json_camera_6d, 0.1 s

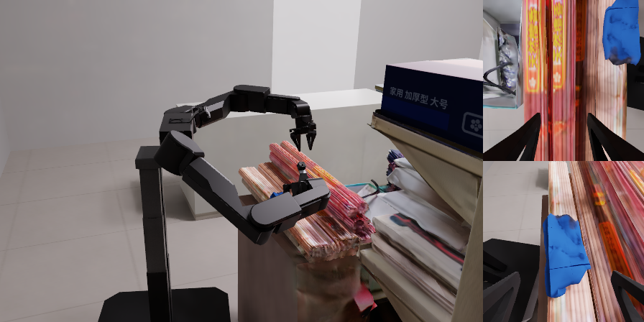R 212 127 1708, -24 22 94, 96 -8 27, 99. L 276 -56 1938, 11 99 2, -95 11 -30, 50. Base. Camera 516, 0 -94 -34
{"right": {"position": [0.212, 0.127, 1.708], "rotation": [-0.136, -0.971, 0.194, 0.960, -0.081, 0.268], "gripper": 0.099}, "left": {"position": [0.276, -0.056, 1.938], "rotation": [0.305, -0.011, -0.952, -0.946, 0.115, -0.304], "gripper": 0.050}, "base": [0.000, 0.000, 0.000]}

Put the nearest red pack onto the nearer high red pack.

{"right": {"position": [0.218, 0.097, 1.679], "rotation": [-0.142, -0.970, 0.195, 0.959, -0.086, 0.270], "gripper": 0.100}, "left": {"position": [0.276, -0.056, 1.938], "rotation": [0.306, -0.009, -0.952, -0.945, 0.115, -0.305], "gripper": 0.051}, "base": [0.000, 0.000, 0.000]}
